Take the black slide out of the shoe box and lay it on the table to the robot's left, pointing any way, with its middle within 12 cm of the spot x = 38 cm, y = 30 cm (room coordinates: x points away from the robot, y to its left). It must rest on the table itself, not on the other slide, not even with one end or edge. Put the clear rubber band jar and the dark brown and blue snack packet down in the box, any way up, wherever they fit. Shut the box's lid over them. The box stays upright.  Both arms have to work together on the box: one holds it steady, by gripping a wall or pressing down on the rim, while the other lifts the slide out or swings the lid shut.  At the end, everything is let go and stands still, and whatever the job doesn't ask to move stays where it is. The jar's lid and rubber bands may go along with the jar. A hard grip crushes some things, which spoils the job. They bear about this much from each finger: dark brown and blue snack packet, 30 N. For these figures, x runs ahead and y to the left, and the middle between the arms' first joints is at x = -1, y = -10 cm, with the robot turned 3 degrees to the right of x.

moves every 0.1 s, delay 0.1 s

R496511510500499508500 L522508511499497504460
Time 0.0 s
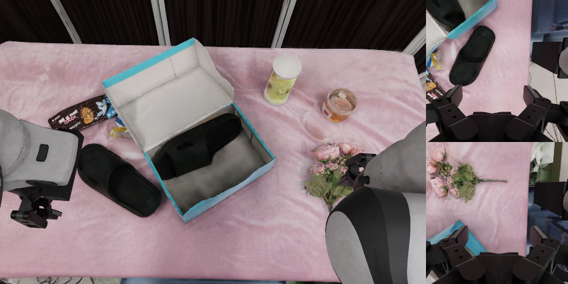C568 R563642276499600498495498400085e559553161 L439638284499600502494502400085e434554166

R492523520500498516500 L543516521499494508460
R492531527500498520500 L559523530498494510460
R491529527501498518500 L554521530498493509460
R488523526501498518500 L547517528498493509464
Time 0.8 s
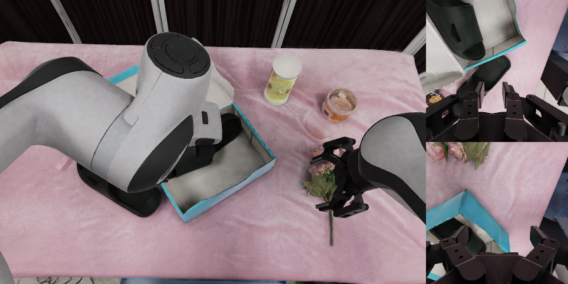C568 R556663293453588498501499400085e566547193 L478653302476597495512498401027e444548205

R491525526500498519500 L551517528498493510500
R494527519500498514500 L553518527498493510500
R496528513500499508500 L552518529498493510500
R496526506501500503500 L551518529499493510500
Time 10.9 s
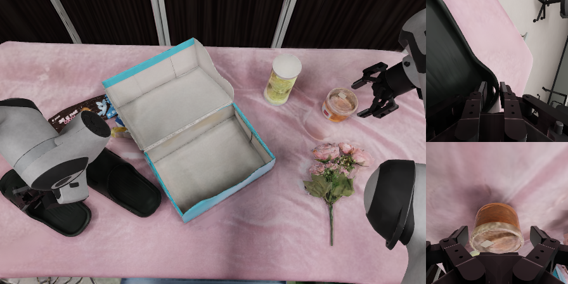C568 R606701364450587499501499400085e581600268 L391698289434566465444425464024e429558242

R492517502 L525462519502493497540
R494510502 L519465521504485494540
R493508502 L507474527506477489539
R492509502 L504476531508472487530
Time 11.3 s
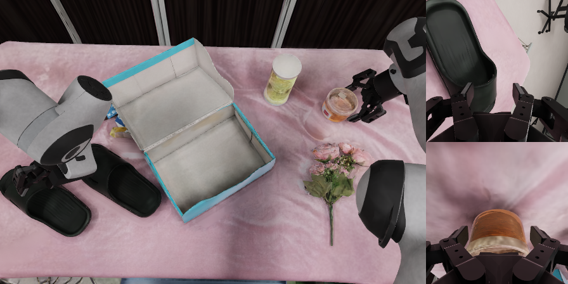C568 R602707364450587499501499400085e580603269 L399684297444572460446431452059e431556237

R492511502 L505484535509470485521
R492510502 L506489538508471485512
R496506501 L508497540508471485500
R499502501 L507499541509470486500
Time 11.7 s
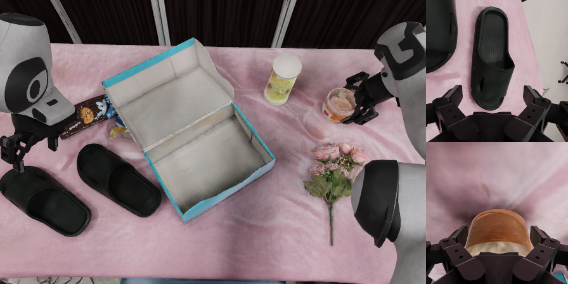C568 R599711364450587499501499400085e579604270 L401678313480587454462450422085e426558241

L506501542510470487500
L507502542511471487500
L507503544513471491500
L507504544515470496500
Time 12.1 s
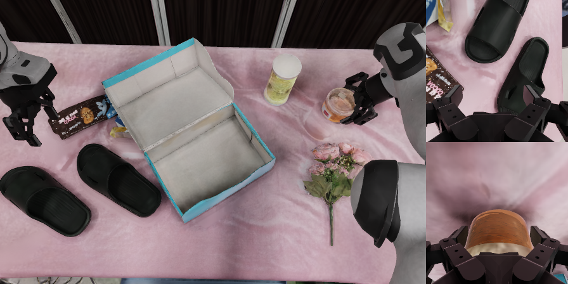C568 R599711364450587499501499400085e579604270 L403679331515594468495469405085e420563248

L507504543516471498500
L508505542517471497500
L506509539516472497500
L505513536516472497500
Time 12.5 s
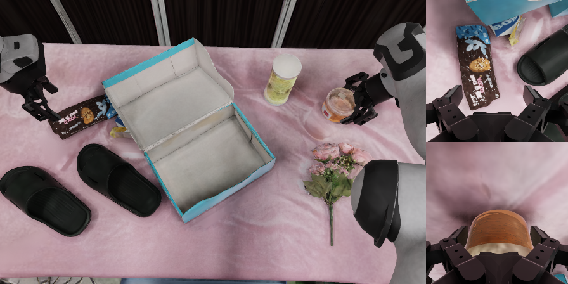C568 R599711364450587499501500400085e579604270 L405681350526597501536491407085e418565249

L506528521509485498500
L504541507502497500500
L502527501
L499505504
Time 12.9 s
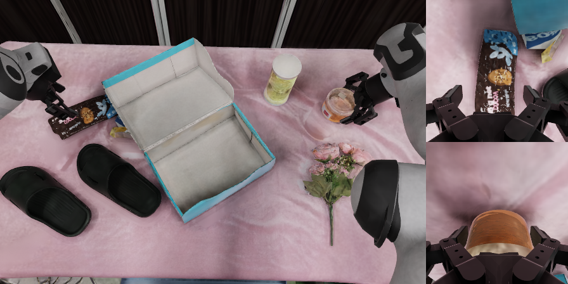C568 R599711364450587499501500400085e579604270 L407694358526595516553499415085e417568253

L501491500
L501496498
L501501498
hold
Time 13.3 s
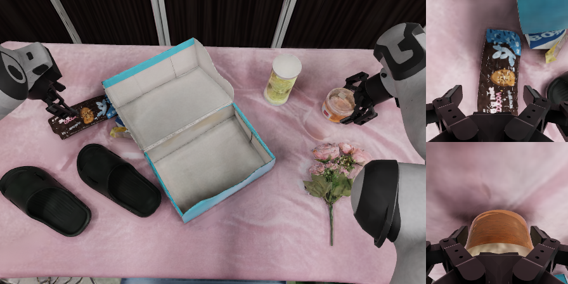C568 R599711364450587499501500400085e579604270 L406694359526595516553500415085e417569254

hold
hold
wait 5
R500500500500500500460 L507508498497501506500
R500500500500500500460 L513517497493502512500
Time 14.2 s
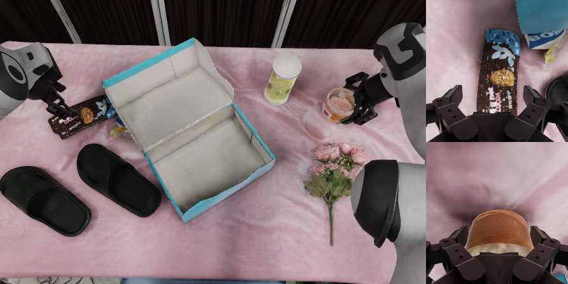C568 R599711364450587499501500400083e579604270 L407694358525596515553500415085e418570254

R500501500500500500460 L514520500494501510500
R499501500500500500460 L506518504498500504500
R499501500500500500460 L494518502
L498520502
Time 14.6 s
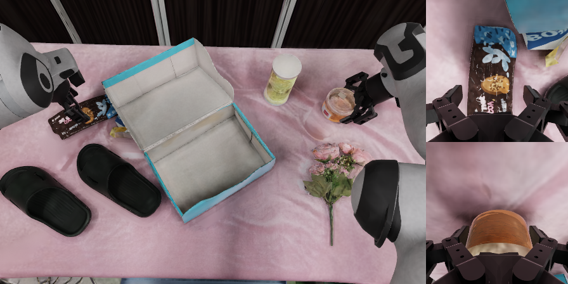C568 R599711364450587499501500400081e579604270 L411701357515599508552500414085e422572258

L505513504
L502505504
L498498502
hold
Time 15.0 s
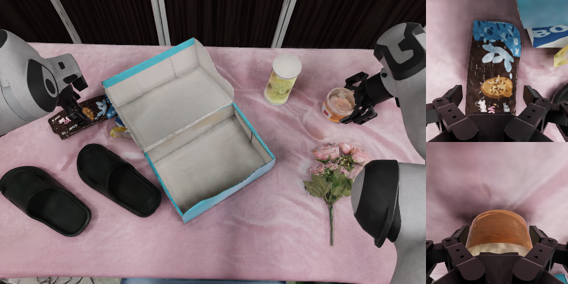C568 R599711364450587499501500400081e579604270 L411705358515599509551500414085e422574260

hold
hold
hold
hold
hold
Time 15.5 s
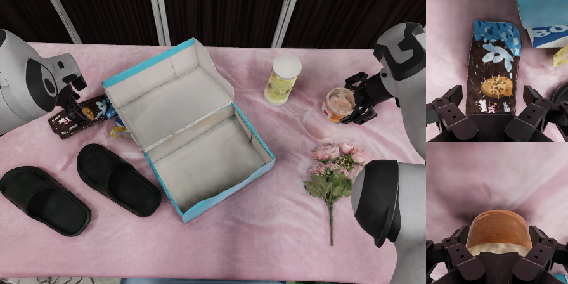C568 R599711364450587499501500400081e579604270 L411705358515598509551500414085e422574260

R500494500 L501505501
R500487500 L501510502
R500473500 L501514502
R501462499 L502513502
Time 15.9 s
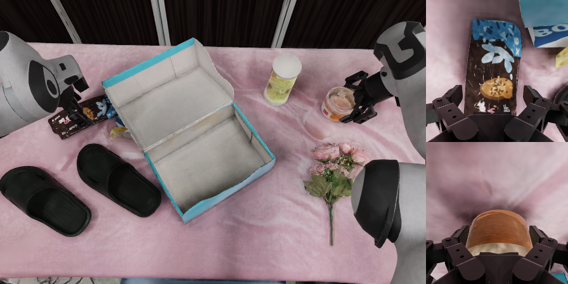C568 R599709365450587500501500400081e579602269 L412708358515599508551500414085e422576261

R502458497 L502511502
R502461497 L502511503
R501463498 L501507502
R501461498 L501502501
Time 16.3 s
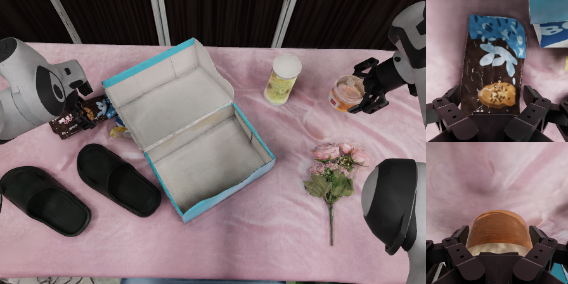C568 R599694365450587500501500400081e578594266 L412713358515599508551500414085e422578263

R502460497 L501498501
R502461497
R502477498
R502491498
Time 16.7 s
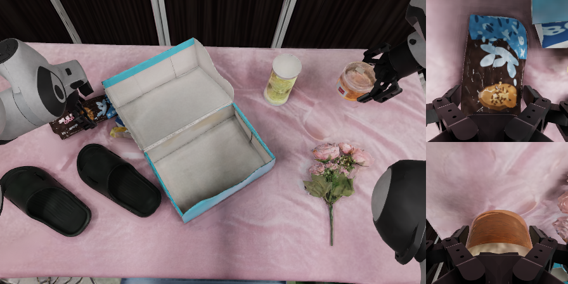C568 R599679365450587500501500400081e578589263 L412713359515599509551500414085e422579264

R502501498
R502498499
R502495500
R502495499
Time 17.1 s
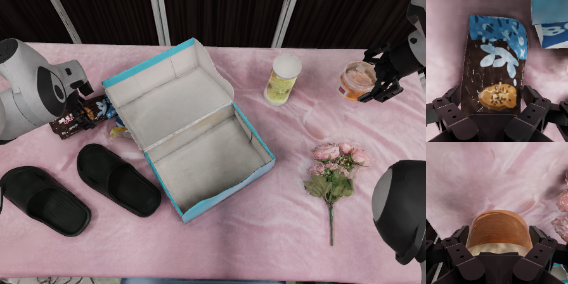C568 R599679365450587500501500400081e578588263 L413713359515598509551500414085e421579264

R501497498
hold
hold
hold
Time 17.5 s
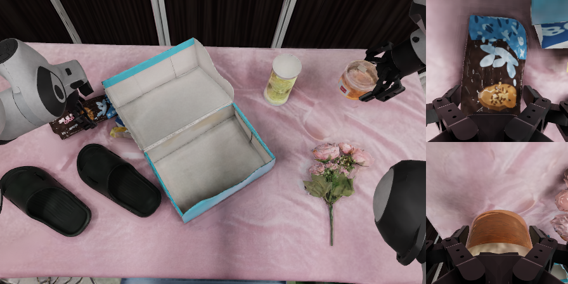C568 R599678364450587500501500400081e577587263 L413713359515598509551500414085e421579264

R477499489500501500490 L500500500500500500487
R453499479500503500490 L499500500500500500487
R437499473501504500490 L500500500500500500490
R440500474501504499490
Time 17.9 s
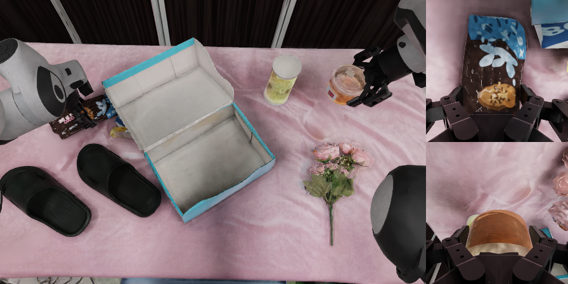C568 R586678359450586500499499400081e572579258 L413712359515598509551500414072e421578263

R448501475501504500490 L495498497
R448500476501504500490 L489495494
R445499476501504500490 L482485490
R445499475500504500490 L480477487
